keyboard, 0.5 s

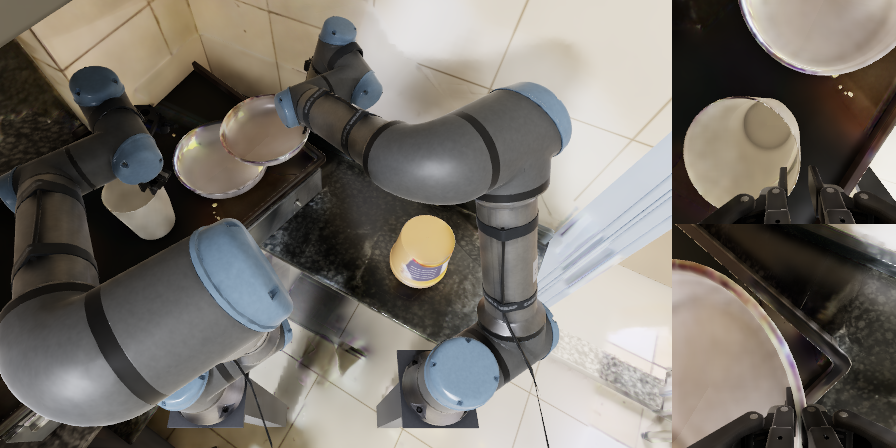R -91 810 757, -30 95 1, 95 30 -5, 4. L -438 738 514, -15 99 4, 95 16 -26, 22. Camera 1134, -1 87 49, 100 1 0

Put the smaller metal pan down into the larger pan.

R> a87 r3 s13 q1 x4
